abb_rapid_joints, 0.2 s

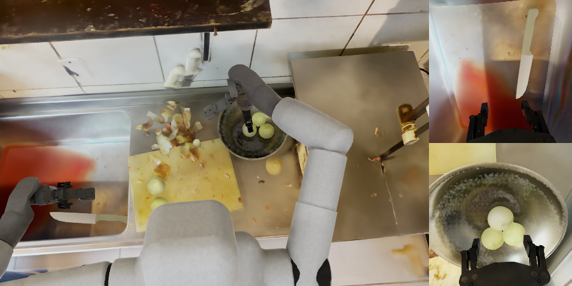R joints 104 18 -129 -65 31 28 68, 511 -181 380, 0 -16 -99, 99 17 -3, 71. L joints -75 98 107 -106 2 10 -48, 299 478 283, 20 0 -98, -98 0 -20, 55. Camera 12 -29 1476, 36 -2 -93, -6 -100 0
T_ROB_R: MoveAbsJ [103.6,18.1,-129.1,-65.2,30.7,27.5,68.4], vmax, fine, tool0;
T_ROB_R: g_MoveTo 70.5;
T_ROB_L: MoveAbsJ [-75.2,97.6,106.7,-106.3,1.9,9.7,-47.5], vmax, fine, tool0;
T_ROB_L: g_MoveTo 54.7;

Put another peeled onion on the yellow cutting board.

T_ROB_R: MoveAbsJ [103.4,18.1,-129.2,-65.1,30.6,27.5,68.4], vmax, fine, tool0;
T_ROB_R: g_MoveTo 72.4;
T_ROB_L: g_MoveTo 55.2;
